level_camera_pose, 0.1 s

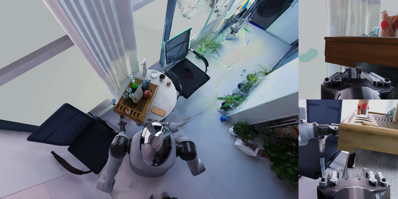R -14 1255 205, -88 41 24, 26 0 96, 52. L -278 1232 292, -13 7 99, 99 0 13, 11. Camera 1278, 1 94 35, 100 -1 0
R496814301412541524526500596052 L431808323487507599599500513011

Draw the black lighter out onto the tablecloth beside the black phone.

R496814301412541524526500597051
